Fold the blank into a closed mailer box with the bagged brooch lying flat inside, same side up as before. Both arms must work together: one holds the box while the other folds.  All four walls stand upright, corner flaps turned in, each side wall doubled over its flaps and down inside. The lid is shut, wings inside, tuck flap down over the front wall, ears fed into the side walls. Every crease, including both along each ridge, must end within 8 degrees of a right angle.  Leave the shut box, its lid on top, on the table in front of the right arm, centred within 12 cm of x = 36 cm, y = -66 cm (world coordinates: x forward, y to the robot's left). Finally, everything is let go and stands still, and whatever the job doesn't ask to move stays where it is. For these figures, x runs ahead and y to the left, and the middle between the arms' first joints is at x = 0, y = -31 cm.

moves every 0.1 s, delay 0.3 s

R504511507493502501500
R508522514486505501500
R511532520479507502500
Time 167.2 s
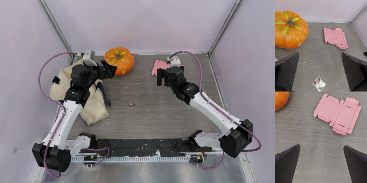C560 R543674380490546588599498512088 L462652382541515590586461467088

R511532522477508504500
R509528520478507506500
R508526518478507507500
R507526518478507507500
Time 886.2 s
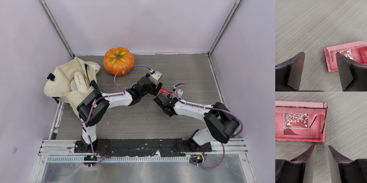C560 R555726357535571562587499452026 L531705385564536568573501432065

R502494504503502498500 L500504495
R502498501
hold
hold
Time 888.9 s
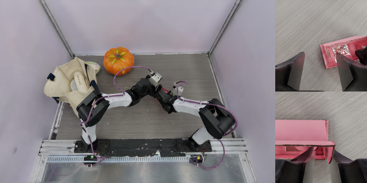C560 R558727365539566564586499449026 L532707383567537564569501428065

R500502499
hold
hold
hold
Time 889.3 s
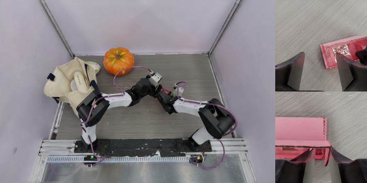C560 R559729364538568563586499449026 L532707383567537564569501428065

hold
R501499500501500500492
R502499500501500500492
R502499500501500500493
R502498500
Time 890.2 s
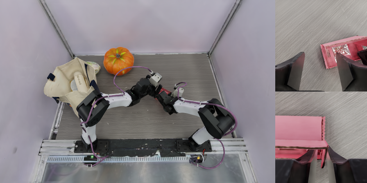C560 R559730363538568563586498450018 L532707383567537564569501428065

R500497501
R500498501
hold
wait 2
R501500500500500500490
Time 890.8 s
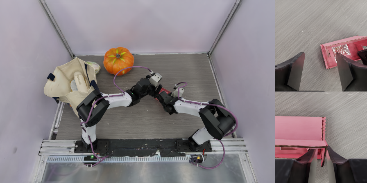C560 R559730363537568564586499450018 L532707383567537564569501428065

R501500500500500500490
R501500500500500500493
hold
hold
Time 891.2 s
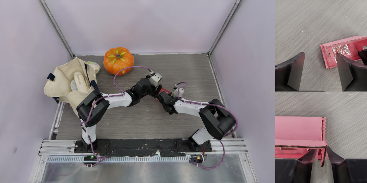C560 R559730363537568564586499450012 L532707383567537564569501428065

hold
hold
hold
hold
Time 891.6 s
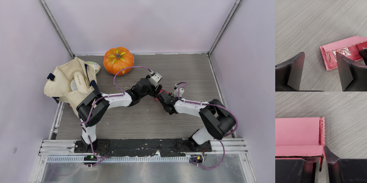C560 R559730363538567564586499450008 L532707383567537564569501428065

hold
L501503501
L502506502
L503508503
L504511505
L506509508499499501500
L508506511
L510504514498499502500
L511499517497499502500
L512498521496499504500
L512501524495499505500
L511506526493499507500
L508512525492500507500
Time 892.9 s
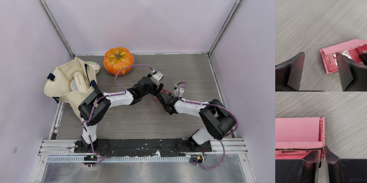C560 R559730363538567564586499450008 L535704386567538564569501428065

L504516520493500507500
L503518516493500507500
L504518513493501506500
L506515513494501506500
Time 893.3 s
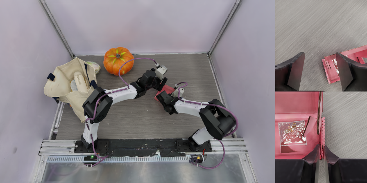C560 R559730363538567564586499450008 L538702392565541564570501429065

L504513512495501505500
L503514511495501505500
L503514511495501504500
L503514512495501504500
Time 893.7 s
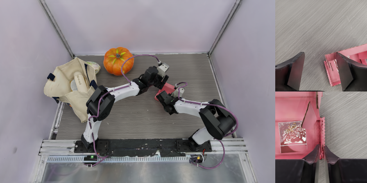C560 R559730363538567564586499450008 L540703395563546563571501429065

L503514512495501504500
L502514510496501504500
L501513508496501503500
L500513506497502502500
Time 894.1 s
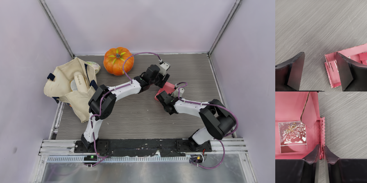C560 R559730363538567564586499450008 L541703397561549562571501429065

L500512505497502502500
L501511506
L501511506
L501510505
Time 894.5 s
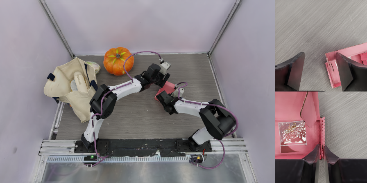C560 R559730363537567564586499450008 L541704398561551561571501429065

L500507503
L500502501
L501498500
L502496500
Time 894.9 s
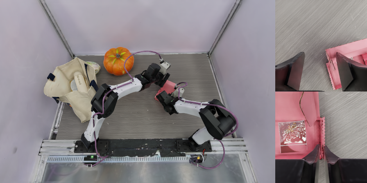C560 R559730363537567564586499450008 L541707399560553559570500429065

L501497500
L501497500
L501497500
L501497500
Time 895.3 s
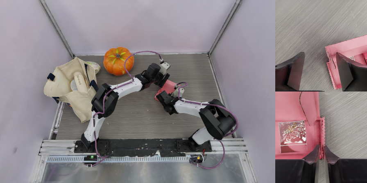C560 R559730363537568564586499450008 L541707399560554559570500428065

L501497500
L501497500
L501497500
L501497501
L501497501
L501497500
L501497500
L501498500
L500498500
hold
L498498495
L495498489501499499500
L490500480499499501500
L484501471497499503500
L481498468497499503500
L481497465496499503500
R502500500 L484501467495495504500
R504500500500499500500 L486507470494491505500
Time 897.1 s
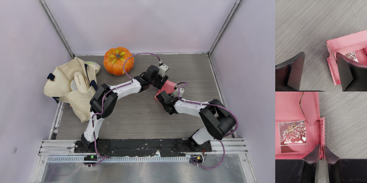C560 R559730363537568564586499450008 L538710396559556558570501428065

R510499501500497500500 L492514475493489506500
R514499502500495499500 L494519477492489507500
R519499503500493499500 L498520481492489508500
R520499505500491499500 L502519485492488508500
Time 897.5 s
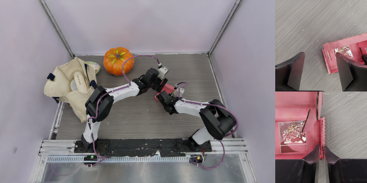C560 R560730363537568564587500450008 L536707388557557559571500430065

R521499506500489500500 L509519488492487508500
R522499507500487500500 L513524489491487508500
R521499508501485500500 L512531488489486510500
R520499509501484500500 L510534487489486511500
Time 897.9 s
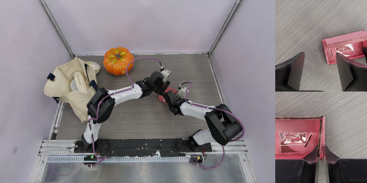C560 R567730363535568564588499453008 L539708384551561561577500436065

R518499509501484500500 L508533488490485510500
R516498510501484500500 L506531487491485509500
R514499510501484500500 L505529487492486509500
R512499510501485500500 L503527489493487509500
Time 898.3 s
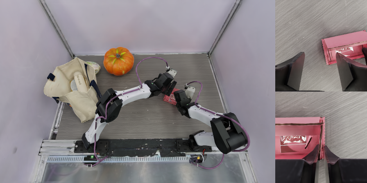C560 R578730364529569567592499461008 L548711382543566561583498444065

R507499509502487500500 L499525491494489509500
R504499508502488500500 L496524491494490509500
R502499507502489500500 L493523492495491509500
R503499506502491501500 L494522493495492508500
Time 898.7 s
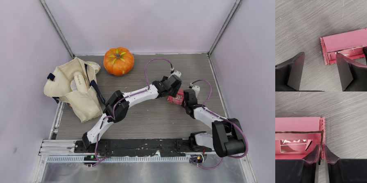C560 R584730365523569568595499469008 L554714381537569562587497452065

R503499505502492501500 L493522492496494508500
R503499505502493501500 L494522492495494508500
R503500505502493500500 L495522492495494509500
R502500505502494500500 L495521493496495508500
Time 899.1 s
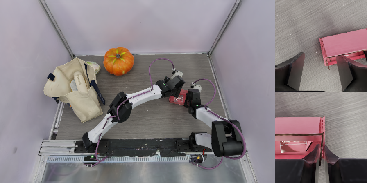C560 R586730366518569570597499476008 L556715380532572562590497457065

R500500505502495500500 L492522493496495508500
R499500505502495501500 L488523491496496509500
R498500505502496501500 L488519493497496508500
R498500505502497501500 L489518494498497508500
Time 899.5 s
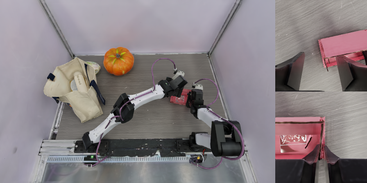C560 R588730366516569570598499479008 L559717380530573561591496460065

R497500504 L489517494498497507500
R497500504 L490516494499498507500
R497500504 L492515495499498506500
R498500503 L493513496499499505500
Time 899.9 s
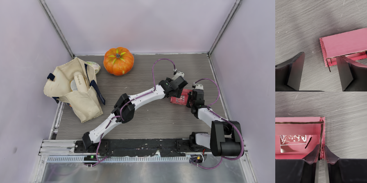C560 R589730366514569571598499481008 L558717379528574561592497461065

R499500502 L494510498499499504500
L496506499
L497503501
hold
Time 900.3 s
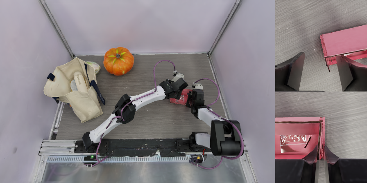C560 R588730367513568572598500482008 L556720378524575561593501462065

hold
hold
hold
hold
